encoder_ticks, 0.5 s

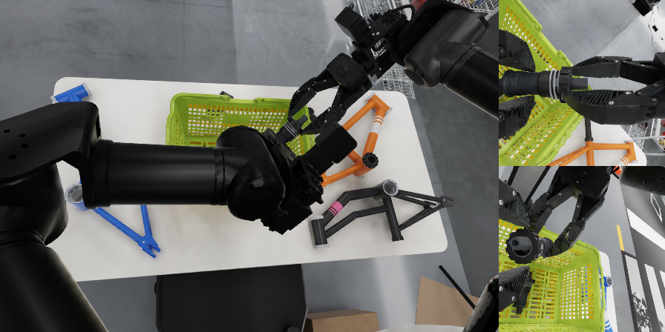R joints -84 -27 98 -59 -51 13 83, 457 -32 318, -47 64 -61, 88 29 -37, 56. L joints -73 37 -96 -125 98 35 74, 430 4 281, 71 -19 -68, -55 -75 -37, 33. Camera 150 212 894, 33 -21 -92, -7 -98 20
1096,1743,3161,1377,1462,2196,2991,56,1220,2467,953,625,3163,2444,2886,33

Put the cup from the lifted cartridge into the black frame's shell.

1100,1741,3161,1378,1463,2193,2990,34,1220,2467,953,625,3163,2444,2886,19
